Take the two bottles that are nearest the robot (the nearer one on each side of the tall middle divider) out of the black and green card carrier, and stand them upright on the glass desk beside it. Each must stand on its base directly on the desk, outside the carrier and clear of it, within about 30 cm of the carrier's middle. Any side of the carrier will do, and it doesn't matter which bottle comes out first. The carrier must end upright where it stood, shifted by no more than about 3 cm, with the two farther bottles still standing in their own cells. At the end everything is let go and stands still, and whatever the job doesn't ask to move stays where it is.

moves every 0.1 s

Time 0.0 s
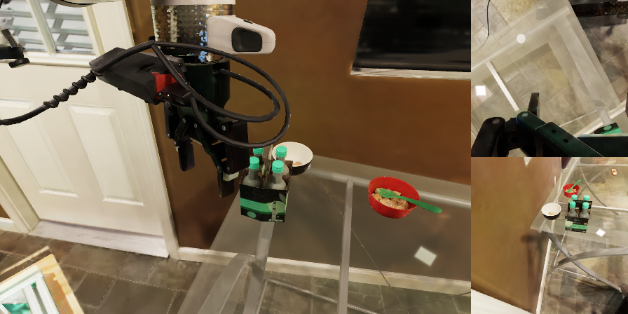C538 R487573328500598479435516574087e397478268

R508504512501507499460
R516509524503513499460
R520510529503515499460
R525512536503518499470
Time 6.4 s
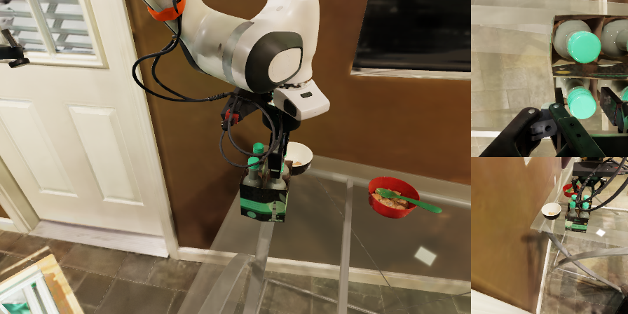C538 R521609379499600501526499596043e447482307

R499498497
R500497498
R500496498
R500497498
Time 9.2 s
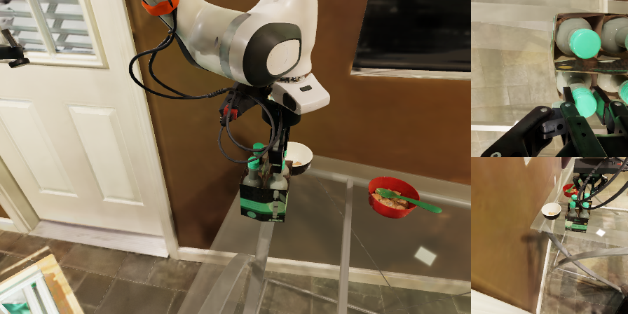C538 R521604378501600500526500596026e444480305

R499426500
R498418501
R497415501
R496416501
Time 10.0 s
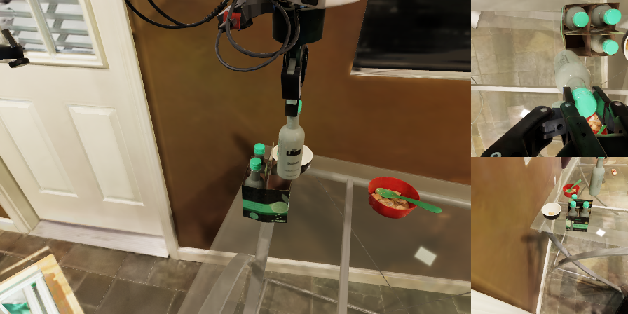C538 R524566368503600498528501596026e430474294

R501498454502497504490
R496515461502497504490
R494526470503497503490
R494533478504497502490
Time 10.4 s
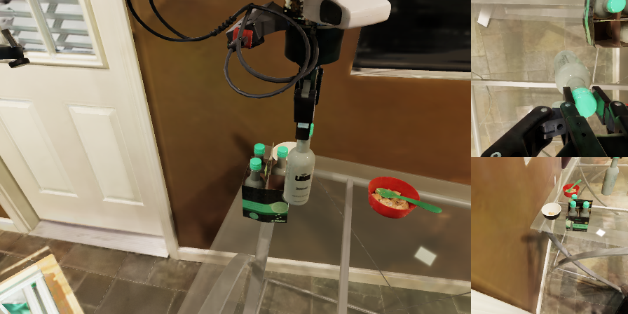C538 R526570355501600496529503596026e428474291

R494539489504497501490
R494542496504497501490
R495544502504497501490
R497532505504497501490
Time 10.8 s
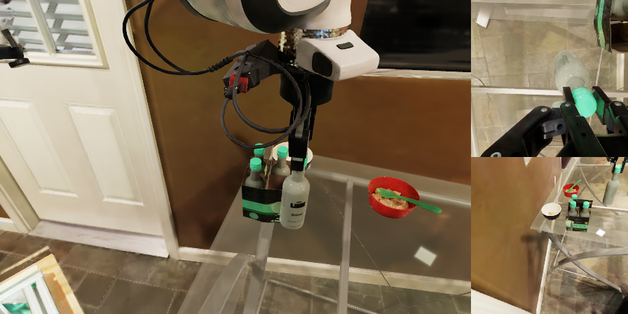C538 R524583351501600497528503596026e429474291

R500534506504497501490
R501536506504497501490
R502539506504497501490
R501533506503498501490
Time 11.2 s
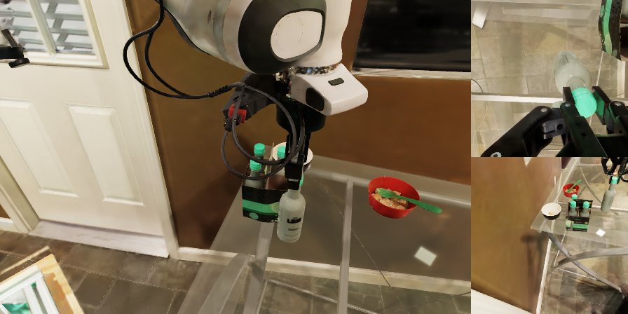C538 R524594351501600497527502596026e433475293

R502530506503498501490
R502525506503498501490
R502522505503498501490
R502519505503498501490
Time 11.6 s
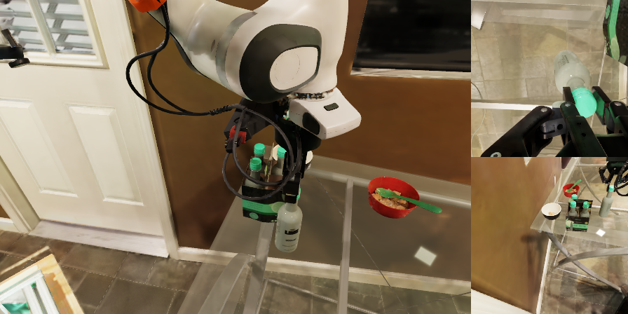C538 R524602352501600498527502596026e437476296

R502516505503498501490
R502513505503498501490
R502511504503498501490
R502510504503498500490
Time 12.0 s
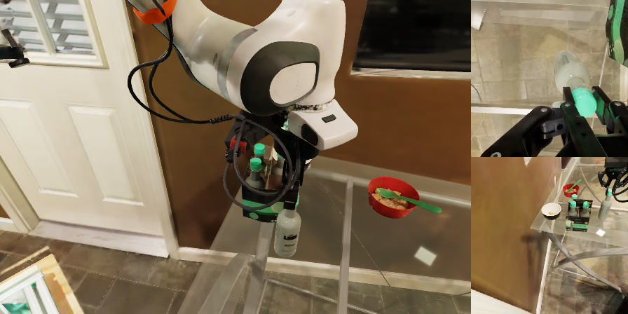C538 R524606352500600498527502596026e439477297

R502510504503498500490
R502510504503498500490
R502507504503498501490
R502504504
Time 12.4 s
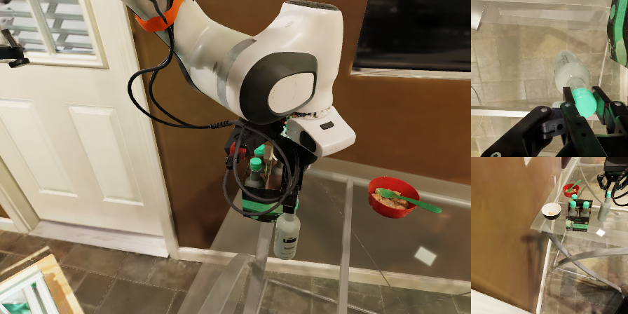C538 R524608352501600498527502596026e440477298

R503502504
R503500504503498501490
R503500504503498500490
R502500504
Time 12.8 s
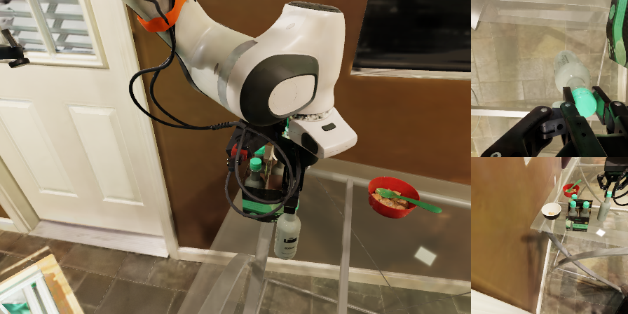C538 R524608352501600499526501597026e440477298

R501501503
R500501503
R499501502
hold
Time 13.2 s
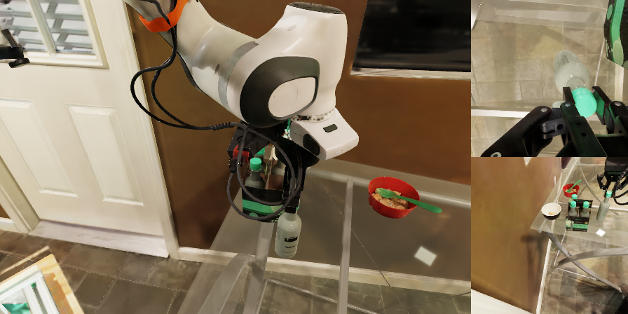C538 R525609353501600500525499597026e441477298

hold
hold
R500500500499501501518
R500500500499501501518
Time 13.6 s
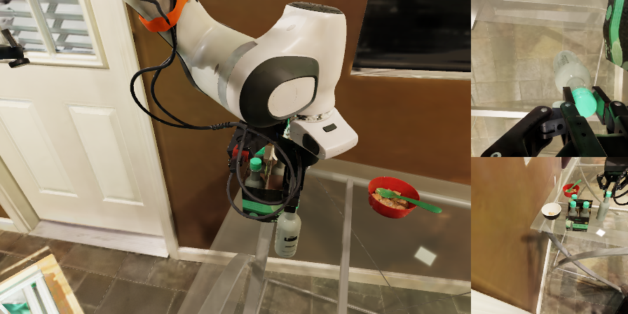C538 R525609353501600500525499597029e441477298

R500500500499501501518
R500500500499501501511
hold
hold
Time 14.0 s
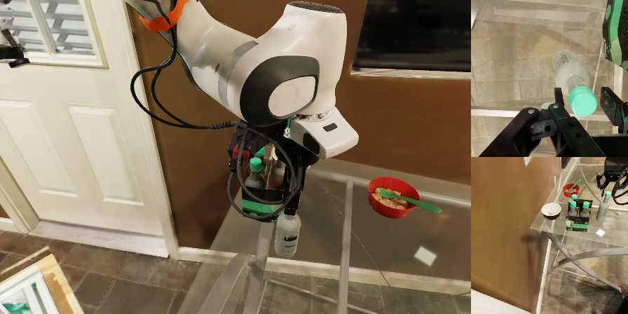C538 R525608353501600501525499597044e441477298

R499488499
R499475499
R497457502
R494442505
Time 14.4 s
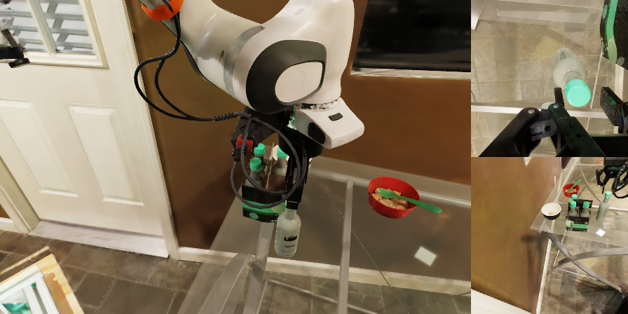C538 R526603354499600500525501597044e439477297

R485450516
R477465527
R472482532
R469496536
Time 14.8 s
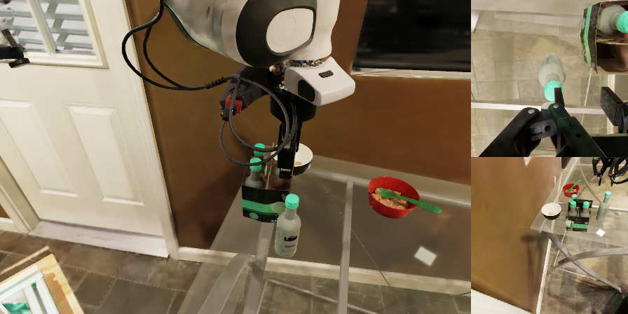C538 R521592362500600500525500597044e434475296

R471501536
R474503534
R482503525
R487503522
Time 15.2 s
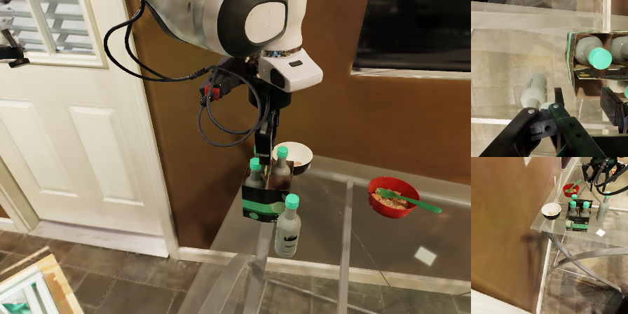C538 R513593372500600500525500597044e433476298

R490503519
R491503518
R491502516
R492502514
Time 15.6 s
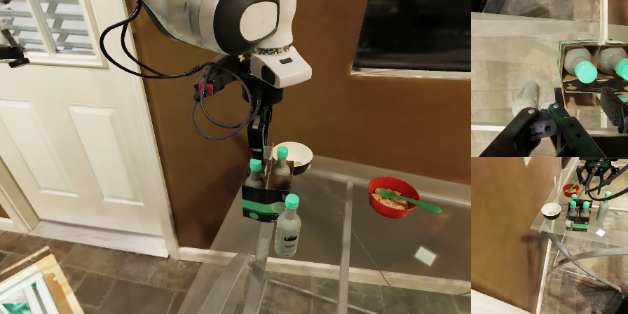C538 R510594377499600500525500597044e434476299

R494501511
R495501510
R495501509
R495501509
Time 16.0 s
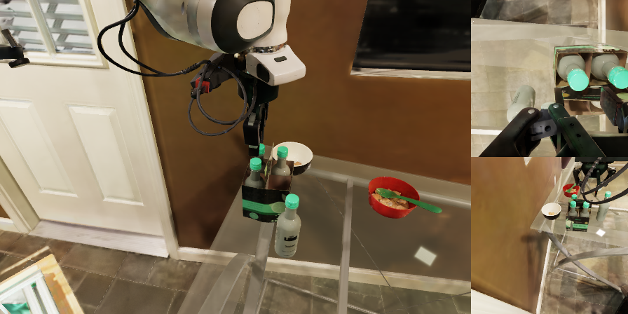C538 R509594380499600500525500597044e435476300

R495501508
R497501506
R499500503
R500500502
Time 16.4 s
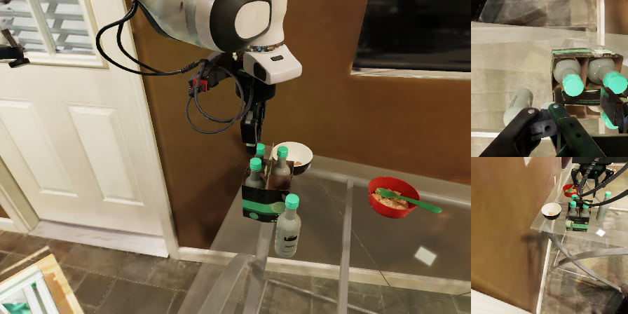C538 R508594382499600501525500597044e435476301

hold
hold
hold
hold
hold
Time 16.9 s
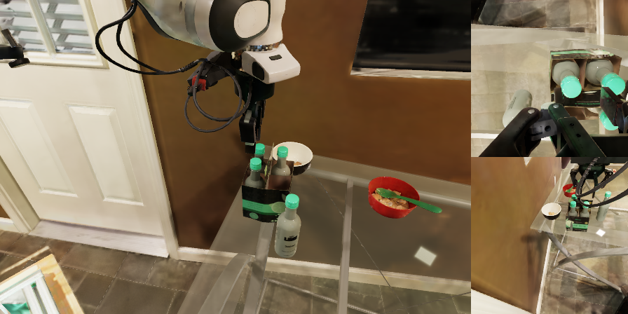C538 R507594383499600501526500597044e435477301

R502500498
R503500497
R502500497
R501500498
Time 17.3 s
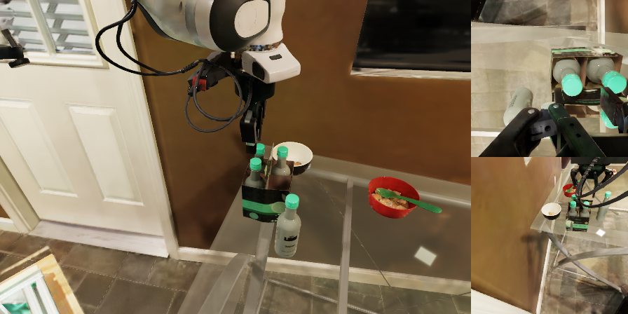C538 R508594382500600500526500597044e435477301

hold
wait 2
R501509498
R504518496
R504518496
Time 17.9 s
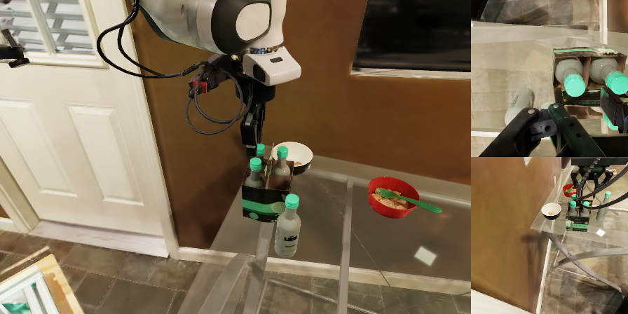C538 R508596381499600499526502597044e436477302

R503521498
R503521501
R502520502503499498500
R501517501503500498500
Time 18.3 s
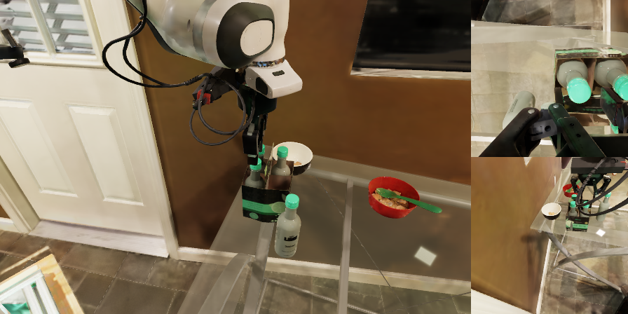C538 R509602381498600498526502597044e439478304

R501515500502500498500
R501513500502500498500
R501512500502500498500
R501512500502500498500
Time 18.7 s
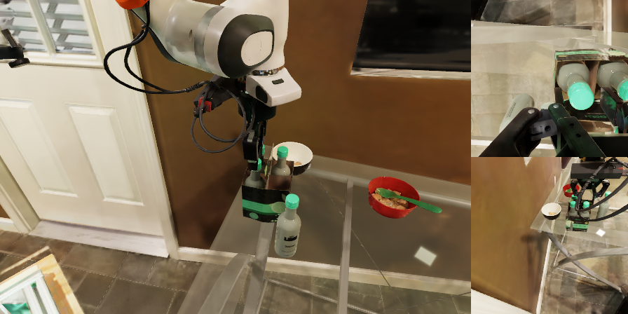C538 R509605381498600498526503597044e440479305

R500512500502500498500
R500511500503500498500
R500508500503500498500
R500505499503500498500
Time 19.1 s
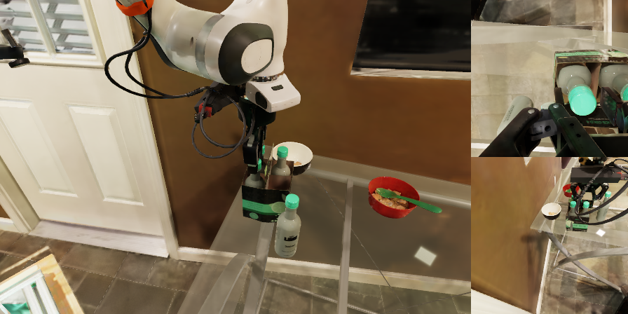C538 R509608381498600498526502597044e441479306

R500503499502500498500
hold
hold
hold
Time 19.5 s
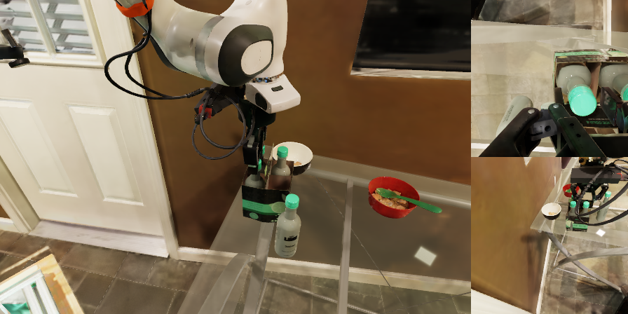C538 R509608381499600499526502597044e441479306

hold
hold
R499499498
R500497499
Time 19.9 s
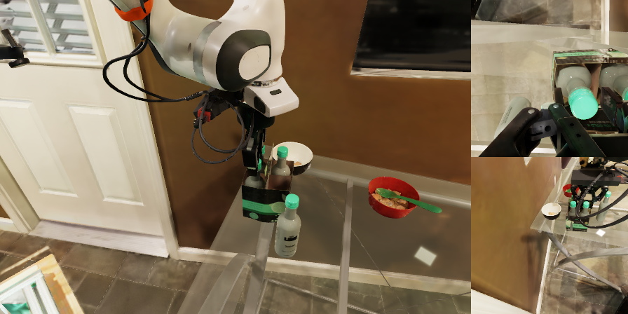C538 R509609381500600500526500597044e441479306

R500496499
R500496499
R500497498
R499499498
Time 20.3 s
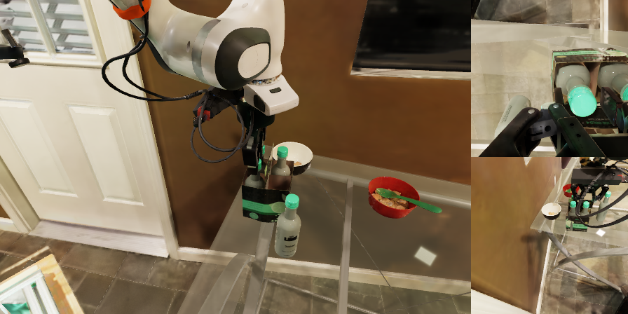C538 R509608381500600500526500597044e441479306

hold
hold
hold
hold
hold
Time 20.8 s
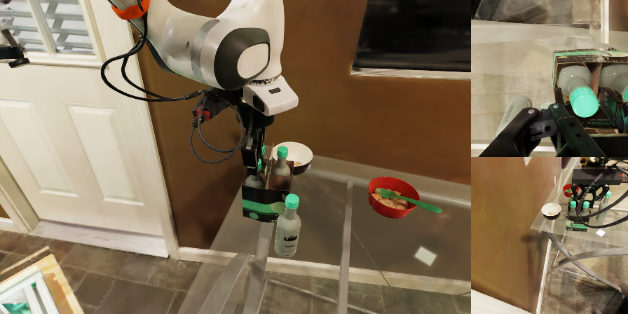C538 R509608381500600500526500597044e441479305

R501500500500500500460
R501500500500500500460
R501500500500500500460
R501500500500500500470
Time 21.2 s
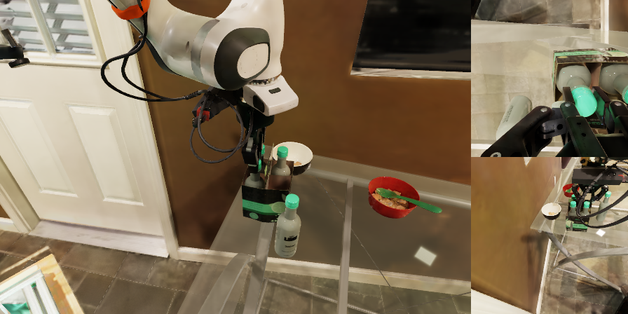C538 R509608381500600500526500597026e440479305

R500500500500500500474
R500500500500500500474
R500500500500500500474
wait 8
R500490501
R500479501
R500460501
R500443501
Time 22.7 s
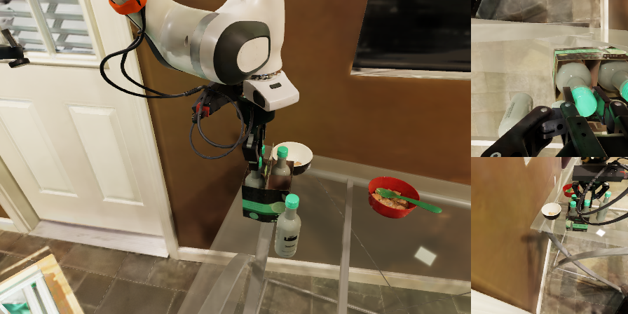C538 R509604381501600500526500597026e438478304

R500427502
R499419502
R497417503
R496418504
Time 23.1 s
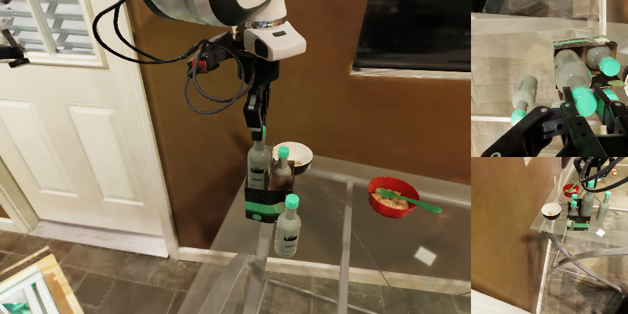C538 R510583380503600498527501596026e431475297

R493429490502499503490
R491440476502499504490
R490463464502498504490
R489482458503497504490
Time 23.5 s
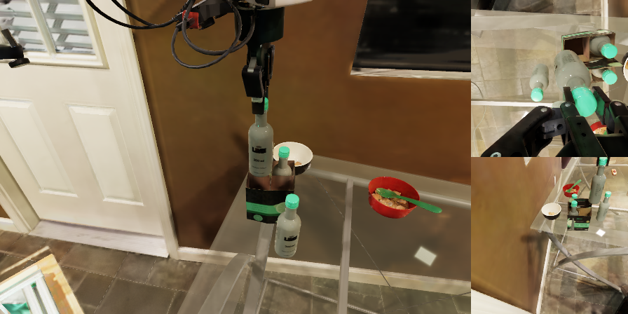C538 R510566372503600497528502596026e423473291

R487496456503497504490
R485515463503497504490
R485527471504497504490
R487534480505497503490
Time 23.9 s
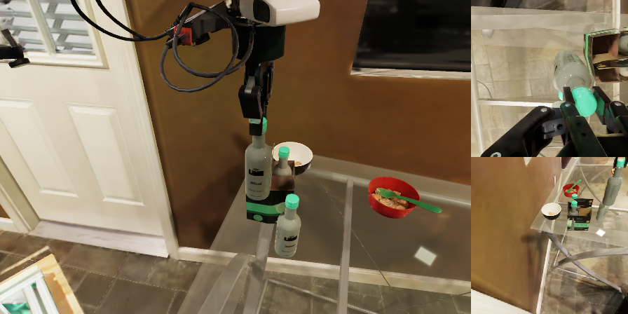C538 R507571359501600496529504596026e418473285

R491540491505497502490
R494543499505497501490
R496544505505497501490
R498545508505497501490
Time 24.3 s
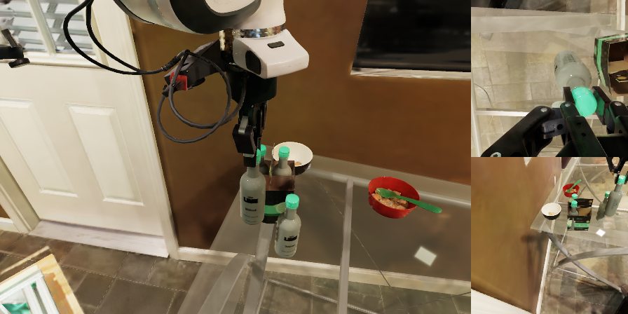C538 R505584355502600497528503596026e418473285

R500547509504497502490
R501545509504497502490
R502534510503497502490
R503528510503497501490
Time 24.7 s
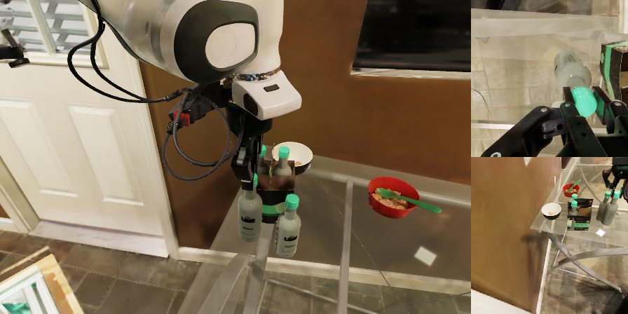C538 R504597355501600497528503596026e423473289

R504523510503498501490
R504520509503498501490
R503518508503498501490
R503516508503498500490
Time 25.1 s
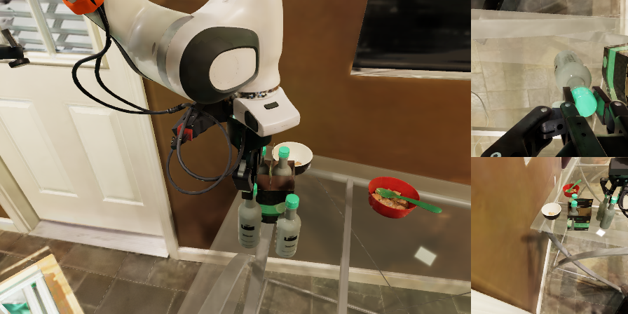C538 R504603356500600497528502596026e426474292

R504513508503498500490
R504512507503498500490
R504510507503498500490
R504510507503498500490
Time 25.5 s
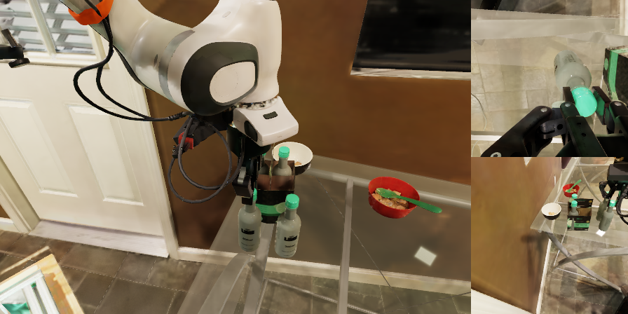C538 R505606356501600498527502596026e428474293

R504510506502498500490
R504507506502498501490
R504505506
R504502506502498500490
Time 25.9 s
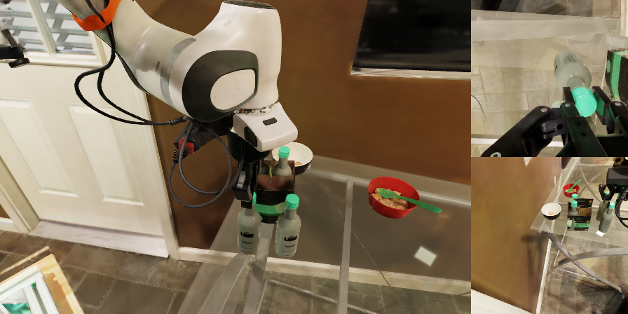C538 R504609356500600498527502596026e430474294

R505500507502498500490
R505500507502498500490
R505500507502498500490
R504500506
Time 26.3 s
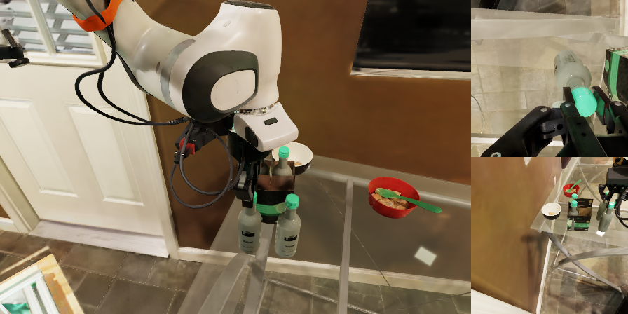C538 R505609356501600498527501596026e430474294

R503500505
R502500505
R501500504
R501500503
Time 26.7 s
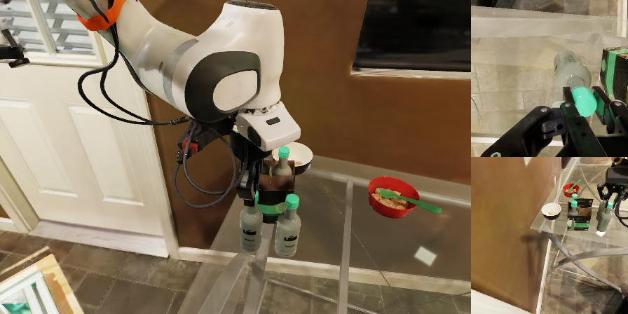C538 R506609357500600499526500597026e431475295

hold
hold
hold
hold
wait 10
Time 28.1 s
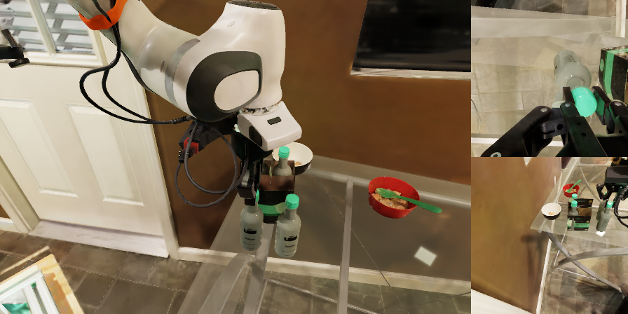C538 R506609358500600500526500597026e431475295

R498500499500500500540
R498500499500500500540
R498500499500500500540
R499500499500500500531
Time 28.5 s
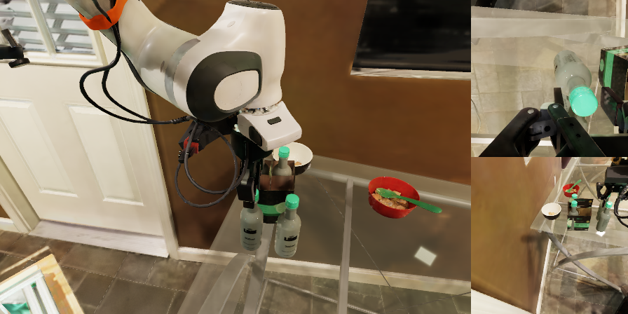C538 R506609358500600500526500597049e431475295

R499499499500500500521
R499499499500500500512
R499488499
R499477499
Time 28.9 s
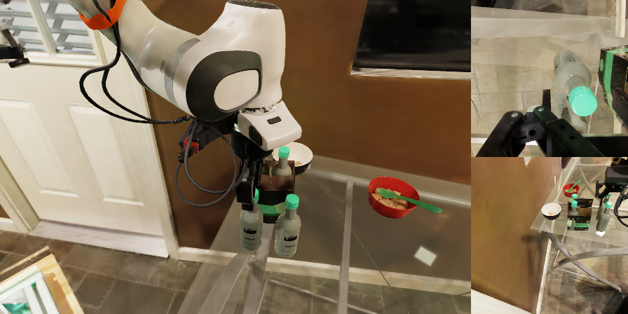C538 R506608358500600500526500597066e430474294

R498459499
R499444499
R499433499
R499429499
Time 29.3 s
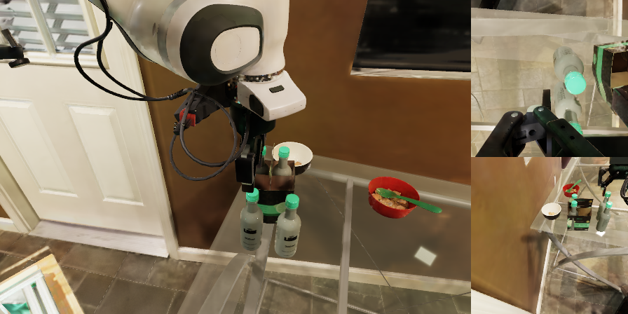C538 R506594358500600500526500597066e423473289

R499448499
R499470499
R499489499
hold
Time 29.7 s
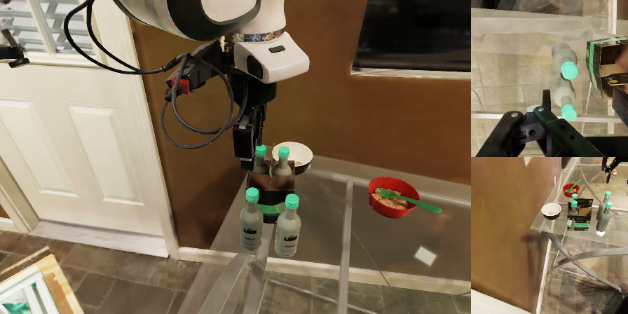C538 R505583358501600501526499597066e418473285

R500502500
hold
R502501501
R502500501
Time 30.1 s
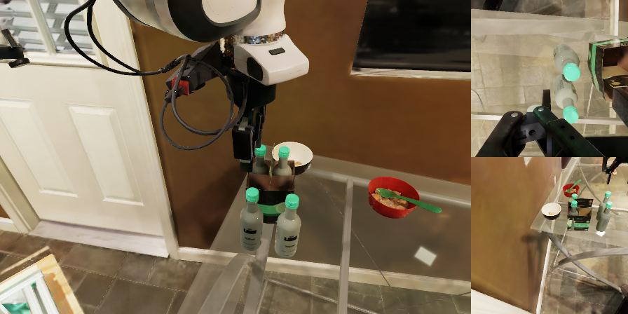C538 R505584357500600500526500597066e418473285

R502499501
R502499501
hold
hold
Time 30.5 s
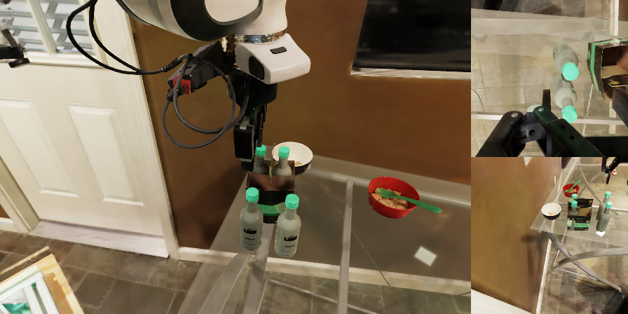C538 R505583358500600500526500597066e418473286

hold
hold
hold
hold
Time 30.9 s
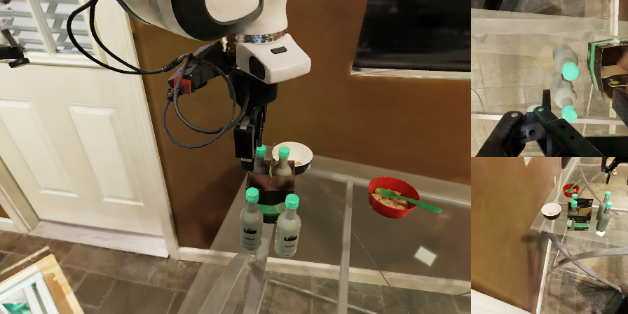C538 R505583358500600500526500597066e419473286

hold
hold
hold
hold
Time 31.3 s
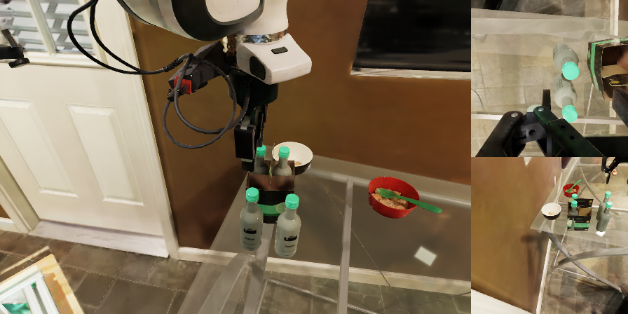C538 R506583358500600500526500597066e419473286

hold
hold
hold
hold
